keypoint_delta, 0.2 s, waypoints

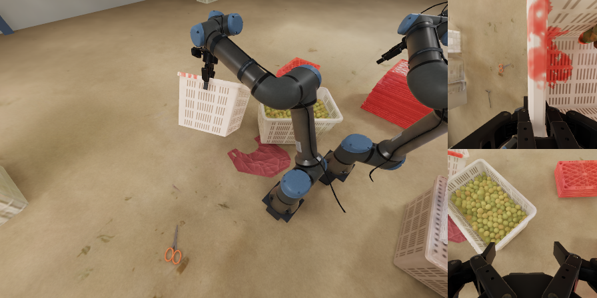R 868 496 992, -38 86 34, 69 2 72, 88. L -90 539 800, -19 82 -54, 27 58 77, 19. Camera 1096, 0 80 60, 100 0 0

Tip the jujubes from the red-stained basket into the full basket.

R500500500 L518546502505490481518511509
